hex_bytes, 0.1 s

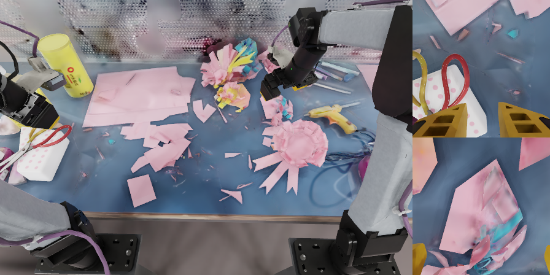R 223 475 520, -11 96 25, 91 -1 42, 93. L -373 399 348, 13 96 24, 89 0 -46, 22. Camera 546, -1 81 59, 100 1 0

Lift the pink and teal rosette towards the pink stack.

800800800800800800001800800800800800800C2B
